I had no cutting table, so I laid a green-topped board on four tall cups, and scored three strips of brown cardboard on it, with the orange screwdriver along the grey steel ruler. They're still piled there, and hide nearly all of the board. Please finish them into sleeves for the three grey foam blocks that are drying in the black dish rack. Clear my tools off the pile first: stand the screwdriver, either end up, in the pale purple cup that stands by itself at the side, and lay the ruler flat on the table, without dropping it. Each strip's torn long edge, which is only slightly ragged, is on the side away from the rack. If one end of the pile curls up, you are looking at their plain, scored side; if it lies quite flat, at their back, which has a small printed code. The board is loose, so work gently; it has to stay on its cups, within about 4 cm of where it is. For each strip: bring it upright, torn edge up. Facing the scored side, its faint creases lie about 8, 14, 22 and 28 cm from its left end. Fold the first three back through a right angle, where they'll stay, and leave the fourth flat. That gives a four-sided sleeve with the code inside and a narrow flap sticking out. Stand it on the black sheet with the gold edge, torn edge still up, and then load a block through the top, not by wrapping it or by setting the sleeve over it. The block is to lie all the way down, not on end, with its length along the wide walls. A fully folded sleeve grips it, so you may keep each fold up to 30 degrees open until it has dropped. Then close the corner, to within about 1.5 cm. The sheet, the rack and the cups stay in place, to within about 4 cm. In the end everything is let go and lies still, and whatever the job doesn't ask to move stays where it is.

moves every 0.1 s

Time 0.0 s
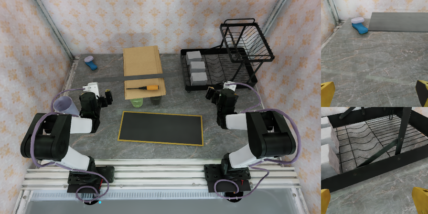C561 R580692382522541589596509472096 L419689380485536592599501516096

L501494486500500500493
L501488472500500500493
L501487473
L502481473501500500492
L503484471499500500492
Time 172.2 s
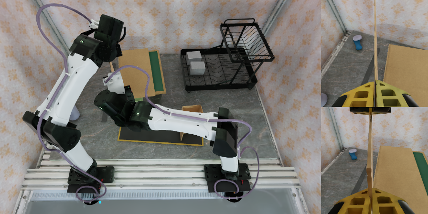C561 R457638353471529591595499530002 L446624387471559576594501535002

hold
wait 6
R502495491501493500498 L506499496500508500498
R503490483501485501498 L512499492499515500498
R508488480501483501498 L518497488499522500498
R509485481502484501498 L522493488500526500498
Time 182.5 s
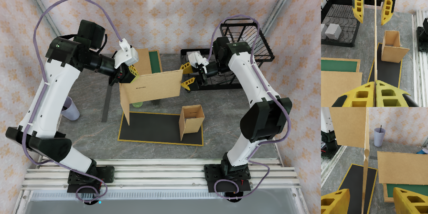C561 R519638358407534489486492599052 L482623349578561513518498402002

R497499491488498505500
R498498492490499504500
R499497493493499503500
R499498494495500501500
R500500497497500500500
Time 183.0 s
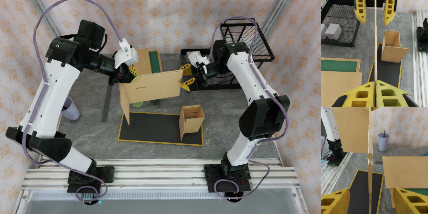C561 R518637356405529485484499599052 L482623349578561513518498402002

hold
hold
hold
hold
hold
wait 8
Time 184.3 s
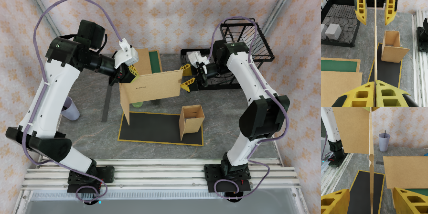C561 R518637356405528485484501599052 L482623349578561513518498402002

R500502500500500500460
R500501500500500500460
R500501500501500500467
R500500501501500500487
hold
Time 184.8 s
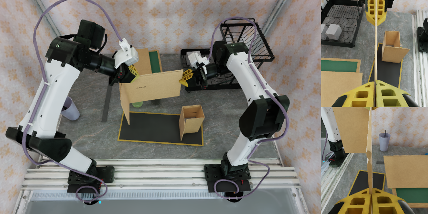C561 R518638355405528485484502599002 L482623349578561513518498402002

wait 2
R503500500501507500498 L501499514501493501498
R507500500501515500498 L502498527503486501498
R509497499502521499498 L504497530503485501498
R510492504504525497498 L507493530505486499498
R510492513504528497498 L507493528505488499498
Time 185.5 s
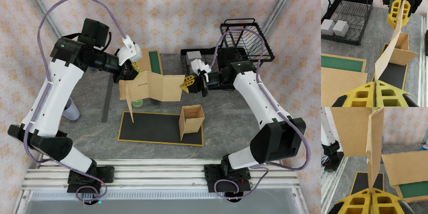C561 R519639350404527499500503600002 L484623354575563520528498404002

R510494518503530498498 L506494528504488499498
R509495520502531498498 L505494528504487499498
R509494519502532498498 L504493527505487499498
R508493518503533498498 L504491527505487499498
R507493517503533499498 L504492527505487499498
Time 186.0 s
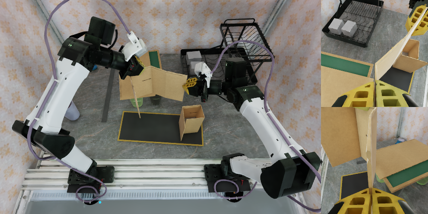C561 R521639350408528528530503595002 L487624360573563528537497407002

R507494517502534499498 L505492528505487499498
R508494518502534499498 L505492527504487499498
R509494518502535499498 L504492527505487499498
R510495519503535499498 L505492526505488499498
R511496519503536499498 L506493525505488499498
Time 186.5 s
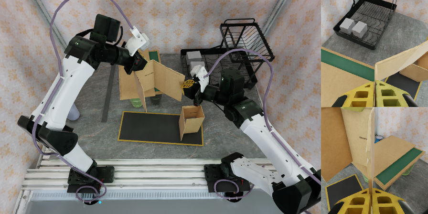C561 R519638351421530554557503582002 L489624367569562537549497413002

R512496520503537500498 L507492525505489499498
R513497520503537500498 L508492524505489499498
R514496520503538500498 L508491523505489499498
R515496521503538499498 L509491522505490499498
R515496521503538499498 L509491522505490499498
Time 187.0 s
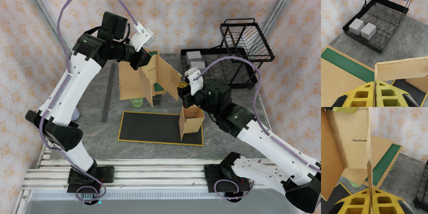C561 R517638352442530576580502560002 L492624374564563544558498419002

R515495523503538499498 L508491523505490499498
R514491522504538500498 L507491523505489498498
R513490521504538499498 L507489523505489498498
R513489520504537499498 L508488521505489498498
R514491518504536498498 L511486519506491498498
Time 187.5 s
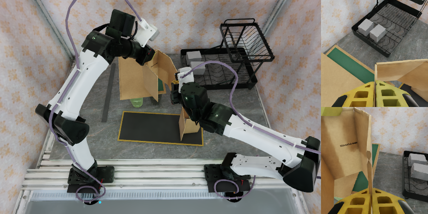C561 R514639358473531591596502528002 L494625381558563551567498426002

R516491515503533498498 L511487515505493497498
R517492512503529499498 L510488512505495497498
R516492508503522498498 L509491507504498498498
R515492505503517498498 L508492502503501499498
R512492504502513498498 L507494500502502499498
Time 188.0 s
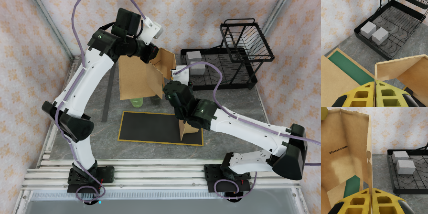C561 R515639361494530595600501506002 L497625383557563553569499428002

R510492504502511498498 L506496498501503500498
R509493503502509498498 L504497497501503500498
R509493502502508498498 L504497497
R508492501502507498498 L504497497
R508492502502506498498 L503497497
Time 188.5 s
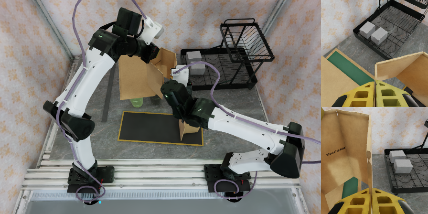C561 R515639362498530595600501502002 L498625383557563553569499427002

R508492501502506498498 L503496498
R507493501502505498498 L503496498
R506493501502504498498 L502497499
R505494501502503499498 L501498499
R504496501502502499498
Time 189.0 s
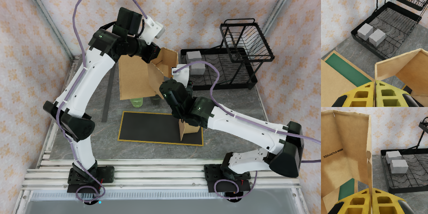C561 R517638362502530595600500498002 L499624382559562552567498426002

R502497501
R501497501 L497501501
R501497501 L497501501
R500497501 L497501501
R500498501 L497501500
R500498500 L497501500
R500498500 L497501500
R500498500 L498501500
L498501499
L498502499
L498502499
L498502499
